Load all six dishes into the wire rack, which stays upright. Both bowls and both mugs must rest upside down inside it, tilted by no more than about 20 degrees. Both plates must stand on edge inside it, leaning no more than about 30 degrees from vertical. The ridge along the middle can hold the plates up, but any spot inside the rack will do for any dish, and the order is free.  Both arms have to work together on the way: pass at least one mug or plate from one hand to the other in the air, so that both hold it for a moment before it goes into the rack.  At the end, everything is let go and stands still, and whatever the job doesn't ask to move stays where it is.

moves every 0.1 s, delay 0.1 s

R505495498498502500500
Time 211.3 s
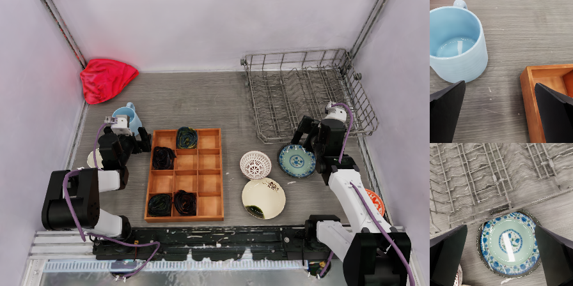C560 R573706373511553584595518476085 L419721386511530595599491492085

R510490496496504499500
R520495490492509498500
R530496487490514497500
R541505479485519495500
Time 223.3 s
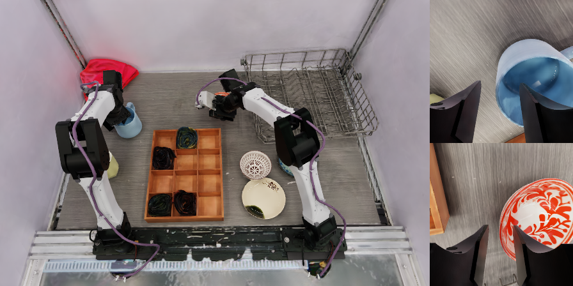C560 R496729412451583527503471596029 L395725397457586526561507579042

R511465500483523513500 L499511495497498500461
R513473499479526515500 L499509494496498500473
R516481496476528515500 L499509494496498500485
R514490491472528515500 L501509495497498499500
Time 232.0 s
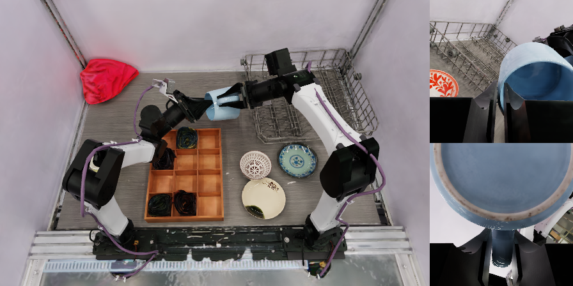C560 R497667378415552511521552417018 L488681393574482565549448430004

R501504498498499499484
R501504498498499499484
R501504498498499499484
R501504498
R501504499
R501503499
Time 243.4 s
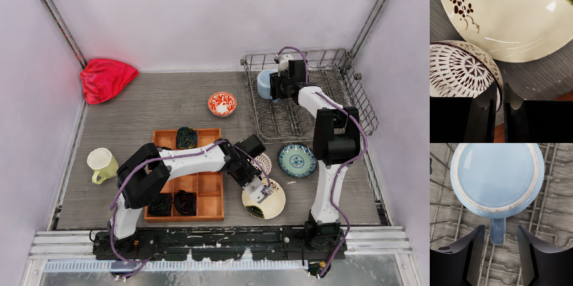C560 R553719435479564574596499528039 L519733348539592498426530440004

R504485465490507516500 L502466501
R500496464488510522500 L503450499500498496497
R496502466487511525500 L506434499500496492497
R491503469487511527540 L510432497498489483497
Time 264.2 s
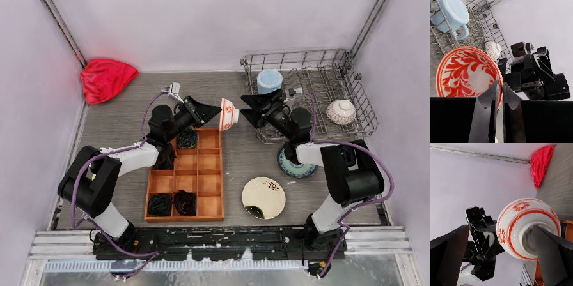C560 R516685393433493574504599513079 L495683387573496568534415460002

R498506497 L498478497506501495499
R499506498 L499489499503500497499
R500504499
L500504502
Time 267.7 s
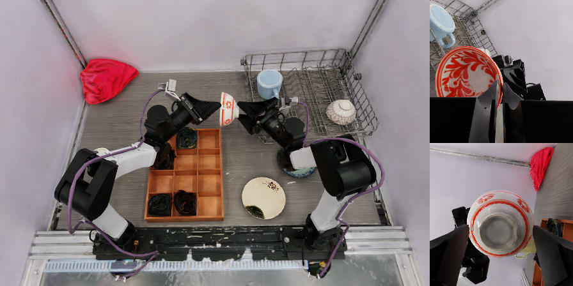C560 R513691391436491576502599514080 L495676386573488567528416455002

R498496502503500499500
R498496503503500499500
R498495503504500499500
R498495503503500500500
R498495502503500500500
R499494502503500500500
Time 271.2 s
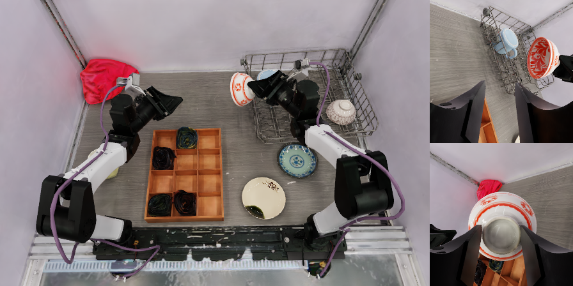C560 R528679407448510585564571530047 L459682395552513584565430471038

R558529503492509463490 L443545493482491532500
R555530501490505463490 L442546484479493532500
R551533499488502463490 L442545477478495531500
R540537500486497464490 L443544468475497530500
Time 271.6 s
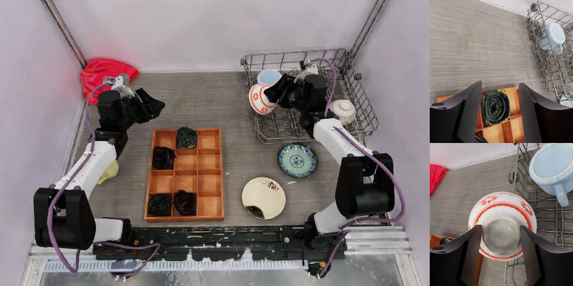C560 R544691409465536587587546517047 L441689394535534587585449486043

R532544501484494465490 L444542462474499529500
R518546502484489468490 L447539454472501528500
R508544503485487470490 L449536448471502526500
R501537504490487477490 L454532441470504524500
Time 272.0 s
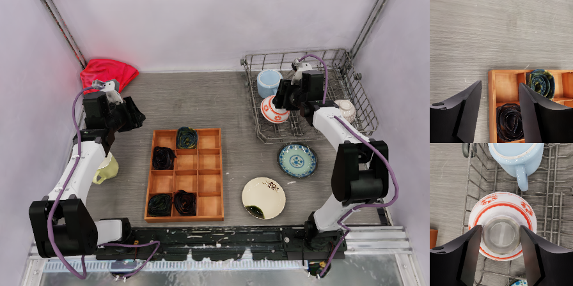C560 R552705411476559577597518516047 L423696385517555581596472499043

R496532504494488482490 L458529437469506522500
R495524501497491489490 L466525438470507518500
R497517502500494493490 L473522441471507515500
R499510502501497497490 L481520448475507511500
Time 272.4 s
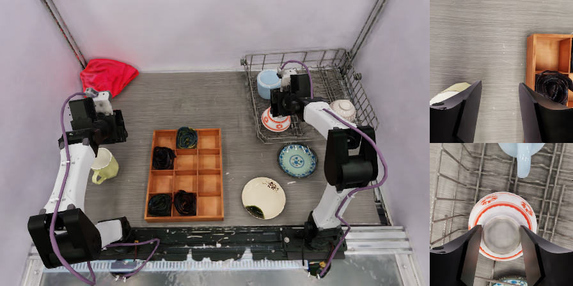C560 R551718411479571568597503526047 L409700371504573568600492502043

R500508502502498498490 L486519453477507508500
R499509501 L491519463481506505500
R499511499501499500490 L494519470484505503500
R499509497 L499517478487504501500
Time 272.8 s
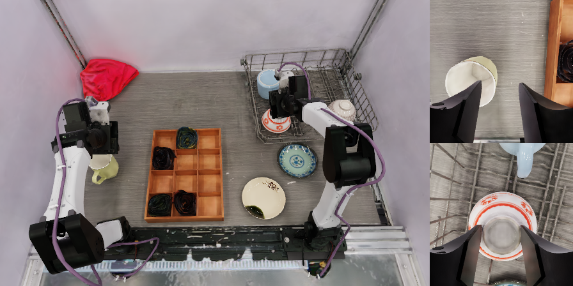C560 R552721412480571567596501527047 L404703361499582558600502499043

R499505498 L501515482488503499500
R498501499 L503515484489502498500
R498500499 L504516485489502497500
R498501499 L504515486489501497500
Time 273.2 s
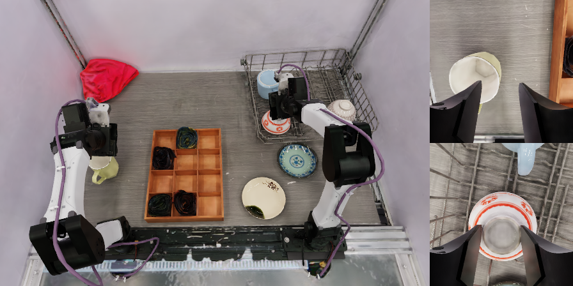C560 R552723411480572567596501528047 L403703359498582556600505497043

R498501498 L504515486489501497500
R499501498 L503514487490501497500
R499500498 L503511490492501498500
R499500497 L502506494496501498500
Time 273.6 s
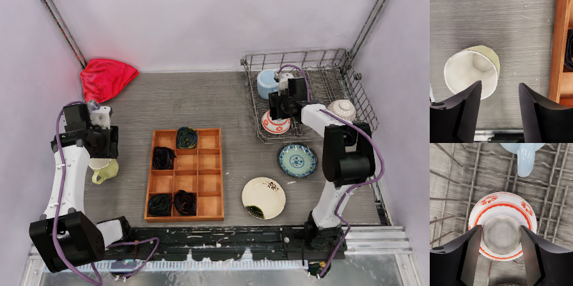C560 R552723412480571568596501528047 L404706357499586551600503496043

R499500497 L503502497
R500500497
R500500497 L502500501
R500500497 L502500502
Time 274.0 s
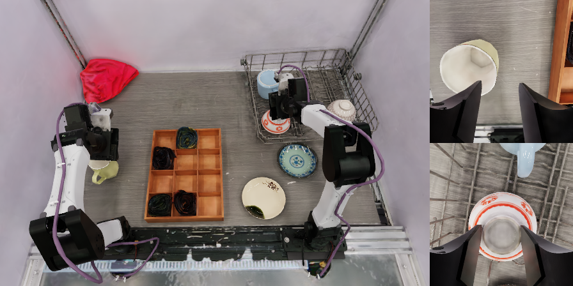C560 R552723412480570568596500528047 L404707355500588548600502496043

R500500497 L501499502
R500500497
R500500497
R500501497
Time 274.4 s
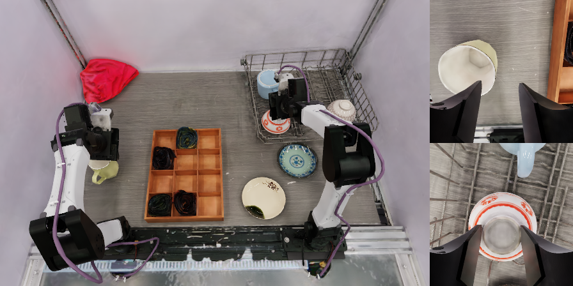C560 R552723412480570568596500528047 L404707355501588548600502495043

R500501497
R500500497
R500501498
R500500498
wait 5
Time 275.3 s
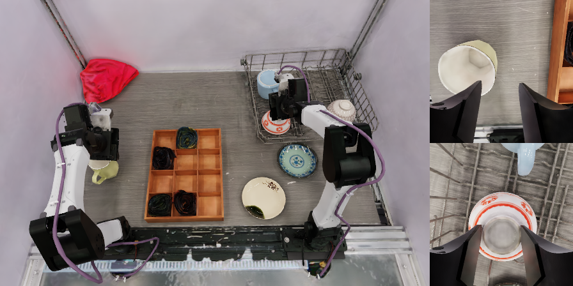C560 R552723411480571568596500528047 L404707355501587548600501495043

hold
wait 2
R499500500500500500522 L496509502500498501500
R499500500500500500522 L491518505500497501500
R500500500500500500521 L491527504499497500500
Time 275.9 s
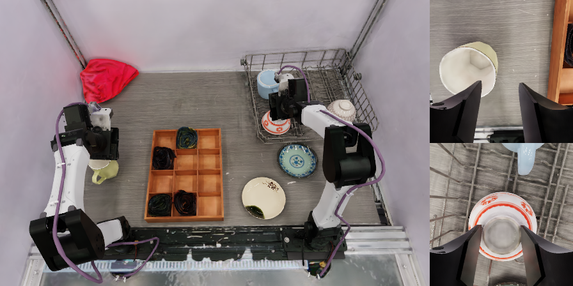C560 R552723411480571567596501528056 L404707356501587549600502496043

R499498503 L493532502499497500500
R500497505 L497530501
R500497505 L499526502
R500497505 L498520503
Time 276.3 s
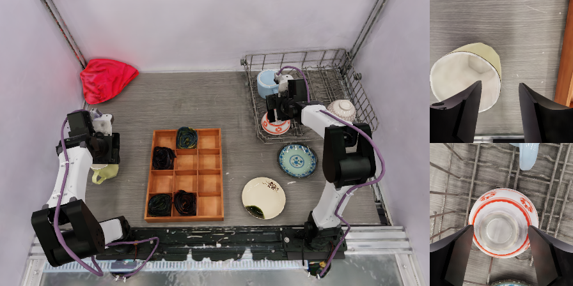C560 R552724410480572566596501528068 L402717356500588548600501498043

R500497505 L498517504
R500497504 L498511503
R500498504 L499507502
R500499503 L500504500500500500483
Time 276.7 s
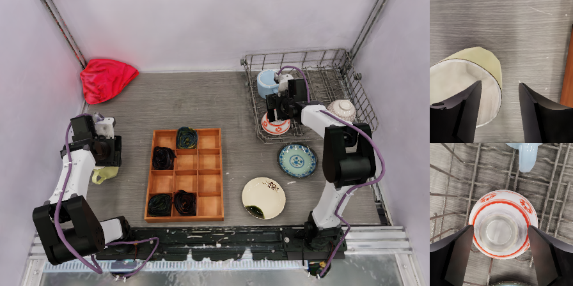C560 R552723411480572567596501528068 L402721357499587549600502498043

L500504499499500500483
L500504497499500500488
L501504497
L501504497
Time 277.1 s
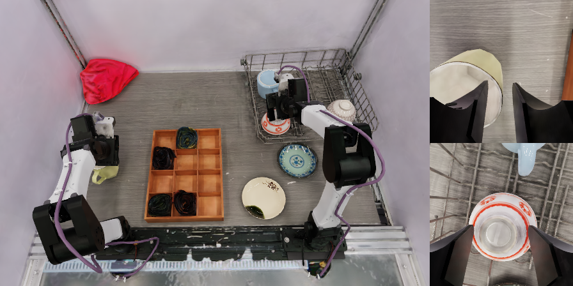C560 R552723411480571568596500528068 L401721357499587550600502498027

L501503498
L500499499499500500473
L500495500500500500473
L500495500500500500485
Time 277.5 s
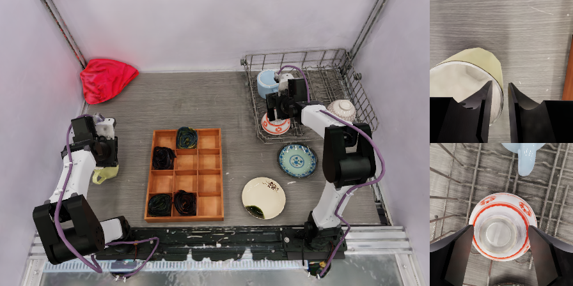C560 R552723411480571568596500528068 L402722357500587549600502498010

L500495500
R500492499 L499495500
R500484499 L499495500
R500473499 L498480502501499501496
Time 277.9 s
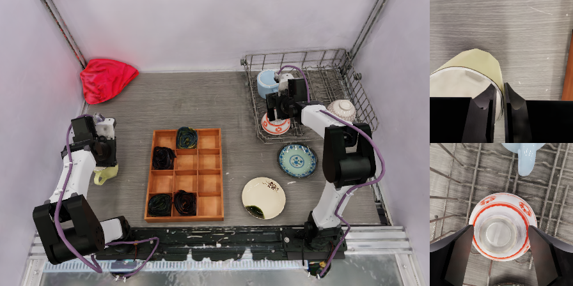C560 R552723411480571568596501528068 L402722357500587549600502498005

R500462500 L497464505503500502496
R496454499502502506500 L499444515508499501496
R492454494503504511500 L501427528515498501496
R487464487503506518500 L514420543524496495496
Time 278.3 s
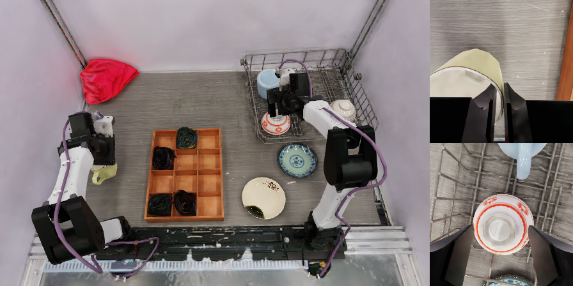C560 R551715411479570568596502528068 L402716357500588548600501498005

R484472484502507524500 L528420551530494488496
R481481481501507527500 L545423554532495480496
R478486481501506529500 L554422559535496475496
R478484485502505530500 L561418561536498470496
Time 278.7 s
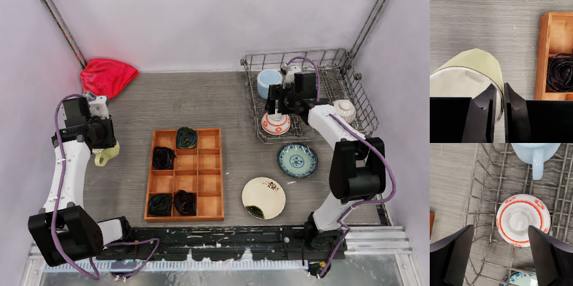C560 R546707406470563571595519524068 L408700368505578563600492502005

R478480487504505531500 L565413563537499466496
R477476489504503532494 L572414560534502462496
R476475488504502532494 L577416558531504459496
R476474488504501533495 L583424552526507457496
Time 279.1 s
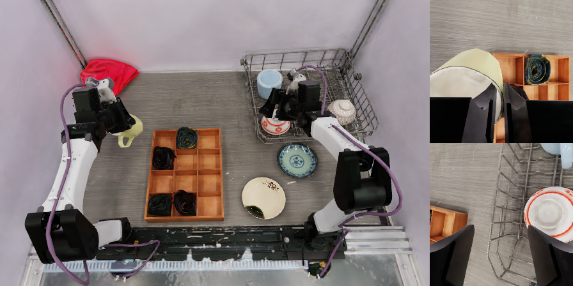C560 R540705401457553573588544520065 L426689381523559577593464500005

R476474486503500532500 L586428546522509455496
R477474485502499532500 L587436539518511454496
R478472484502498532500 L587444532514512454496
R479473483501497532500 L585455524509512454496
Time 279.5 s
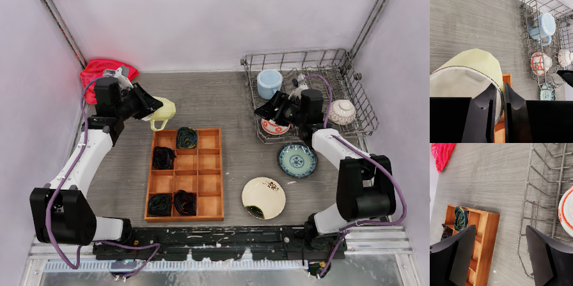C560 R534701395444539574572567519062 L449683393545541579574433492005

R480474481500496532500 L583464517504513454496
R481474481499496532500 L579469511501513454496
R482474480498496531500 L575469508500512454496
R484474481497497530500 L568465501500512455496
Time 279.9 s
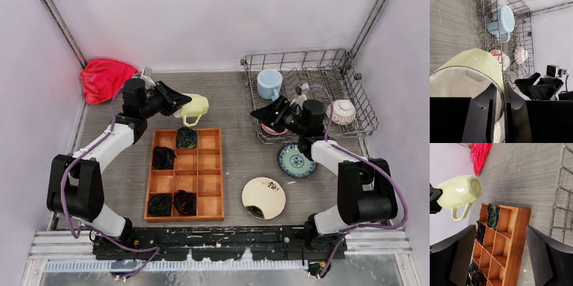C560 R528698389434524571550585518062 L472687399563527572544411495005

R486474482497497528500 L563460496500512456496
R488477485497498525500 L552453490501512461496
R487480486496497522500 L542450487503511465496
R485485489496497518500 L531449485505510472496
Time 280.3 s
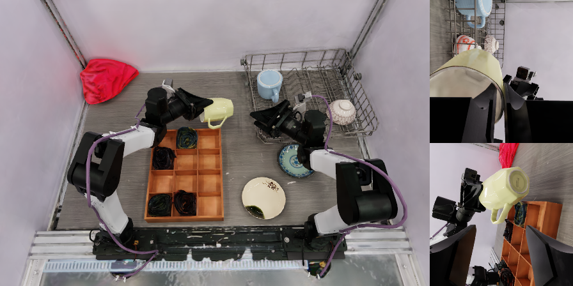C560 R525693385429509570527595515062 L490692400575515565515401506005

R484490491496498515500 L525452484506509476496
R484497494496499511500 L517456487507507482496
R485502497496500508500 L512460489507505486496
R492504502496502505500 L508463491508504489496
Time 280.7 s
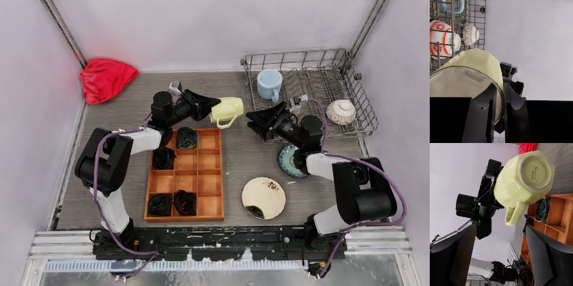C560 R520689381425501566514598514062 L496688398579505561500400509005

R497505504497503503500 L507465493508503490496
R501505505497503502500 L507466493509503491496
R502506505497503501500 L506467493509502492496
R501507504497503501500 L506469493509502493496
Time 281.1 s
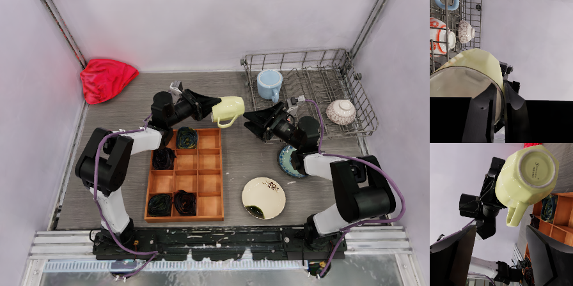C560 R518689380425499566511598514062 L496687397580503560497400509005

R501508504497503500500 L504473495508502494496
R501507503498502500500 L502477497507501495496
R501505502 L499481499506500496496
R501503501 L499485500505499498496
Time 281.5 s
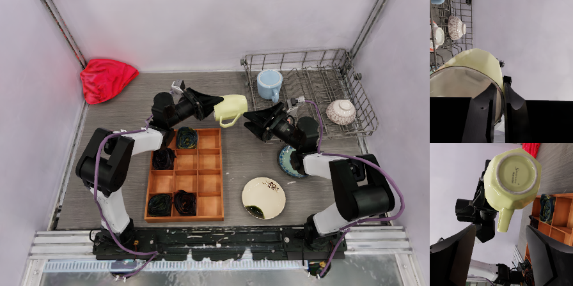C560 R518690381426500567511599511062 L498683396581497558493400506005

L499489501504499499496
L499492501
L499493501
L499494501
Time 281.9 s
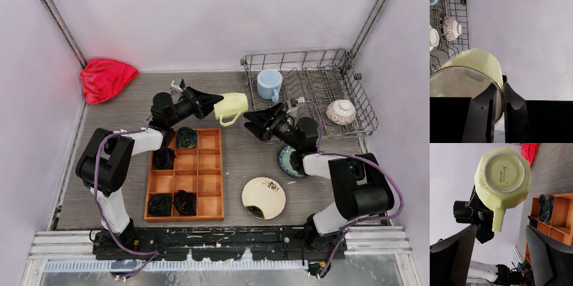C560 R518691381426500568511599511062 L498681395581495558491400503005

L499495501
L499496501
L499499502
hold
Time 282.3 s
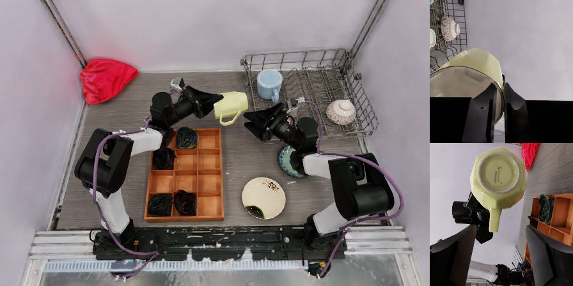C560 R518690381426500568511599511062 L498680395581494558491400502005

hold
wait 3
R494498500496499501500
R489496500493497502500
R485494500490496503500
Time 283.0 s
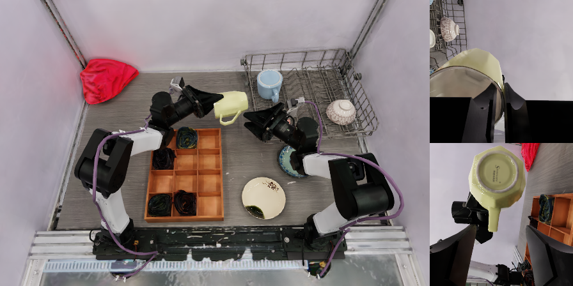C560 R518691381426501567511599510062 L498679395581493558491400501005

R482490502490496504500 L500502500
R477487504493497503500 L501502500
R474489504496499502500 L500502500
R478492505 L500502501
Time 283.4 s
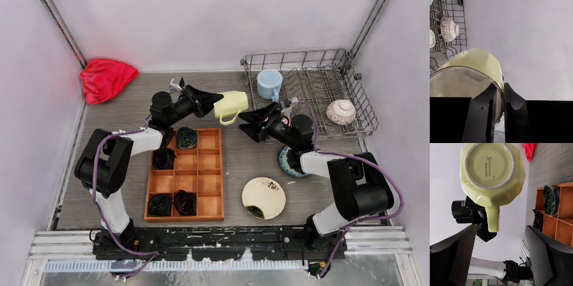C560 R513691380423505564508600502062 L498679395581493558491400501005

R482494507 L500502501
R486495509 L500502501
R486493509
R486492508 L500502501
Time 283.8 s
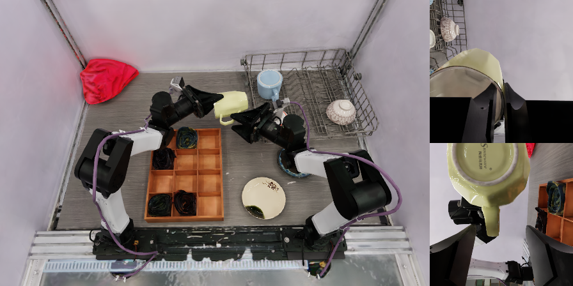C560 R507691380423506563508600500062 L498679395581493558491400501005

R488491508
R489490508
R489490508
R490490507
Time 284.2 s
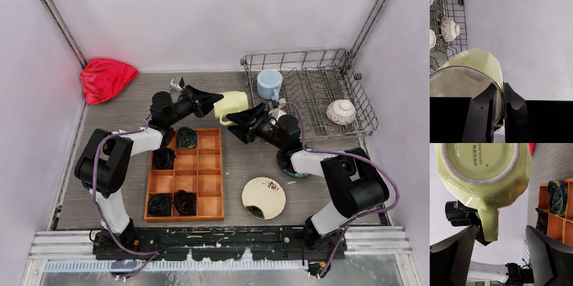C560 R504692380423507563508600499062 L498679395581494558491400502005

R493490507
R496490507
R496489507
R496489507
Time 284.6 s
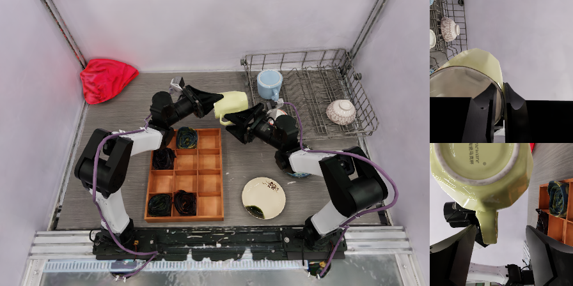C560 R503692380423507564508600499062 L498679395581494558491400501005

R496489506
R497491505
R498497502
hold
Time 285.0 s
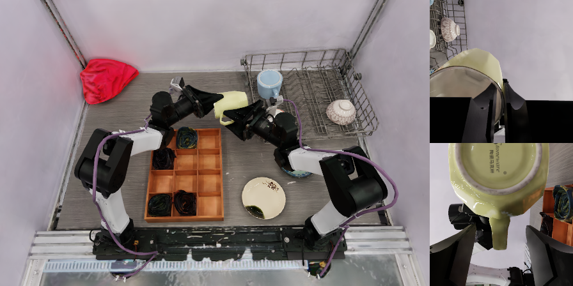C560 R502689382424505564507600501062 L498679395581494558491400501005

R501501500500500500460
R502500500500499500460
R502500500500499500460
R502500500500499500476
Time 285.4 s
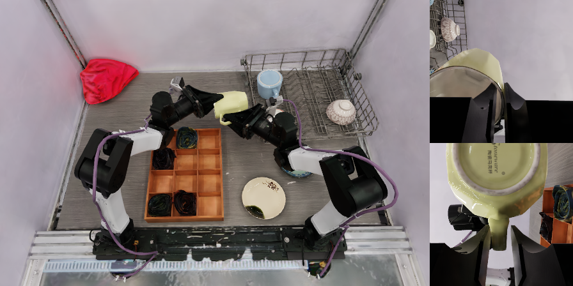C560 R502690382424505565507600500021 L498679395581494558491400501005

R501499500500499500481
R501501499501499500487
R501501499501499500487
R501500499501499500487
R501491500505499501490 L500509500497500501526
R500481499508499503490 L500517501495500503526
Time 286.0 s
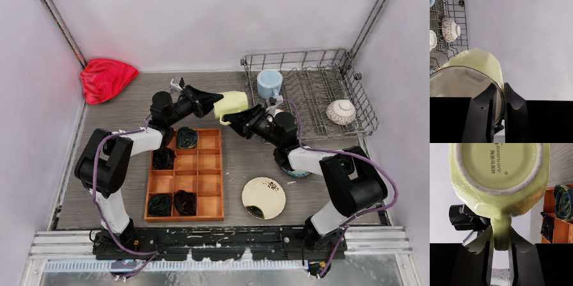C560 R502689382424505564507600500014 L498680395581494558492400501006

R500472499512499504490 L500527500492500505522
R500458499517499506490 L500540499488500508500
R510458506518501504490 L494540498488501508500
R521458513519502502490 L487539497488500507500
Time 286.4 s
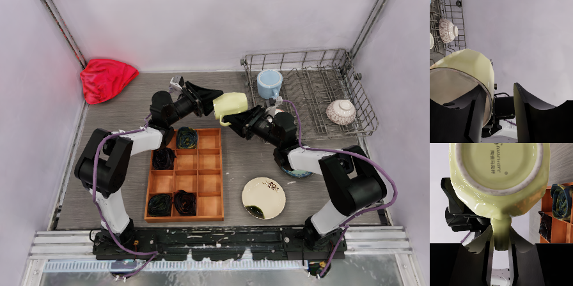C560 R502691382424507564507600498014 L498678396581493558491400500030

R531456528520507499490 L480537495489501507500
R535455539521510495490 L473536494490501506500
R538455551522513489490 L467534491490501506500
R541458557521514484490 L466529487491502505500
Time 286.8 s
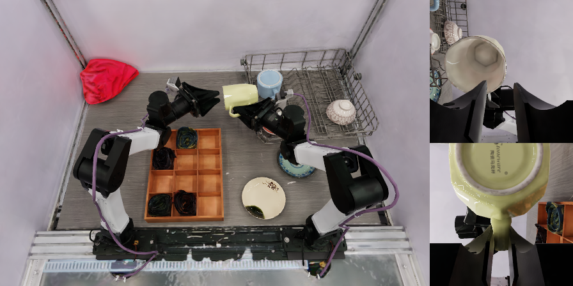C560 R511687391429506570511599503014 L493681397580495560492400503030

R547466562518516480490 L470518484494503503500
R553474563515518477490 L473511484497504501500
R559481561512519474490 L486509485498504501500
R564485559510520472490 L498509487497504501500
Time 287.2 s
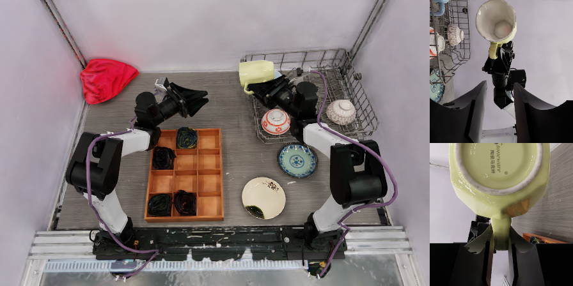C560 R525681409442509581528595509014 L485679397579494560491400501030

R569488554507520469490 L507510488496503501500
R573490550505519468490 L510508489496503500500
R576495544502517466490 L508510491496503501500
R579499540500516465490 L506512492496502501500
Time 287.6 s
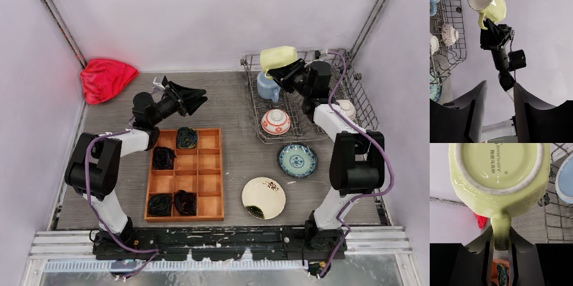C560 R545683426462524589554584501014 L485677395580490559490401497030

R581506534497514464490 L502514494495501502500
R582509530495513464490 L501516495494501502500
R582512526493511463490 L501517496493501503500
R583512524492509463490 L501518496493501503500
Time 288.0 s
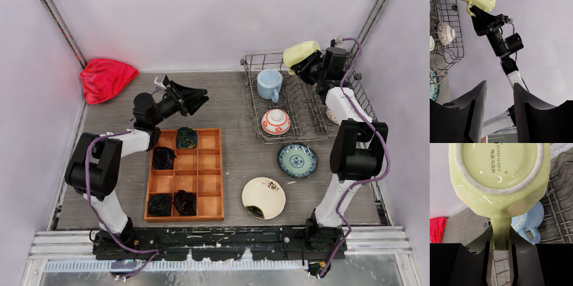C560 R569691437484542590575564484014 L486675395580488558489401496030

R583512522492507462490 L501518496493501503500
R583512521492506462490 L501517496494501503500
R579514518492505464490 L501515496495501502500
R574515517493504466490 L501511497496501502500
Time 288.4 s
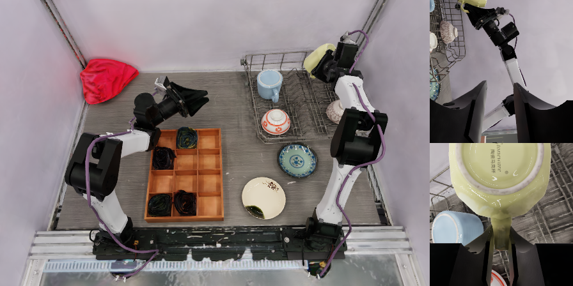C560 R592703443505557582589534471014 L486678395581491558490401499030

R559512514496503472490 L500506498
R546508512499502477490 L500502499
R530502510502501483490
R522495511504500487490
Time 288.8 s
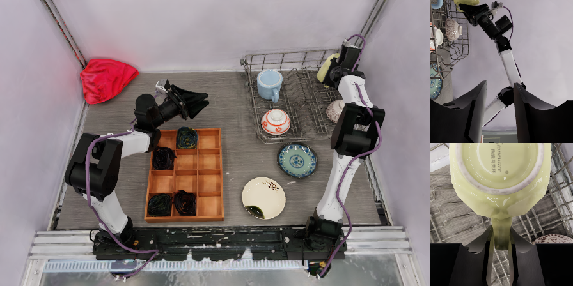C560 R607719444520566573594509466014 L486680394581494559491400503030

R515491512506500490490
R512490511507500493490
R510493509506501494490
R509497506505501495490
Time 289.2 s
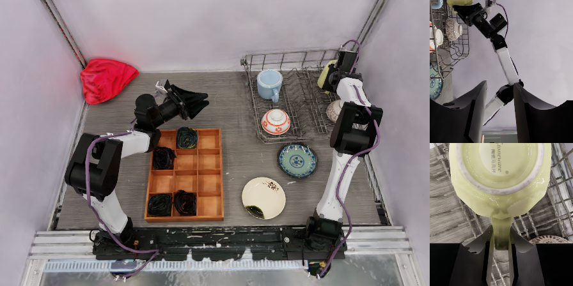C560 R609725444521569570595503468014 L486680394581494559491400503030

R507502503503501496490
R506506500501501497490
R507500502502501497490
R507496503503501497490
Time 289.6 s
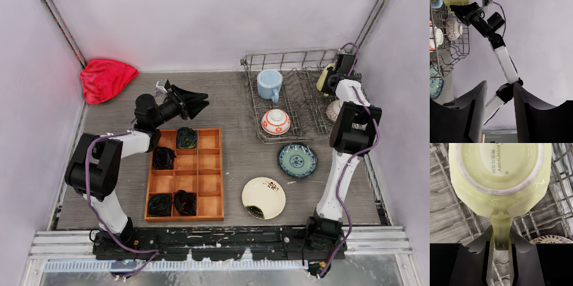C560 R609728443521570568595502468014 L486680394581494558491400502030

R507496503503501497490
R507496503503502497490
R507496503503502497490
R507496503503501497490
R506496503503501497490
R506496502503501497490
R505496501502501498490
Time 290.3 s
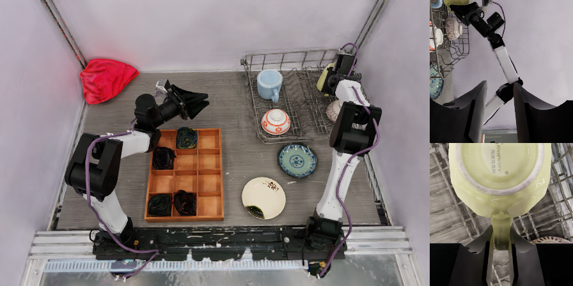C560 R610728443522569569595501468014 L486680394581494558491400502030

R504495501
R502494500
R502495500
R500495500
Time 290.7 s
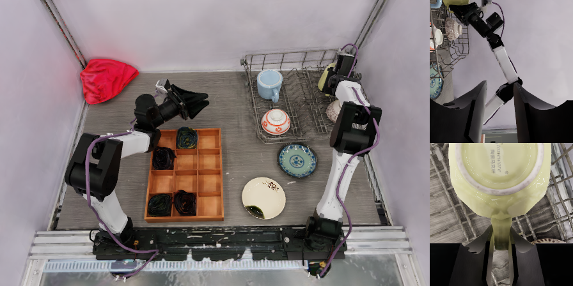C560 R611729443524568569595500468014 L486680394581494558491400502030

R499495500
R498495501
R499495500
R499495500
R499495500
R499496500
R499496500
R499496500
R499496500
R499496500
R499496500
R499496500
R499496500501500500527
R499496500501500500527
R499497500500500500524
